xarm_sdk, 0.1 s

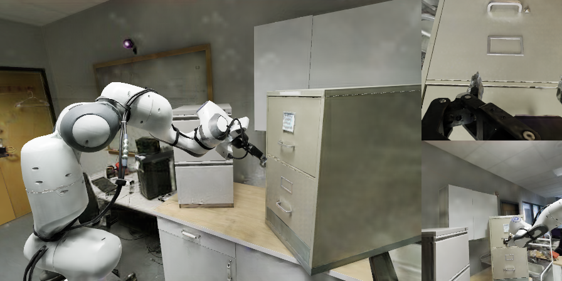R 654 -265 490, 54 -48 -69, 66 75 -1, 88. Camera -173 -562 784, 81 54 -23, 55 -84 -5
arm.set_servo_cartesian([654.2, -264.8, 489.8, -179.1, 46.2, 139.0])
arm.set_gripper_position(850)

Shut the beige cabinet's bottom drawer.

finish()
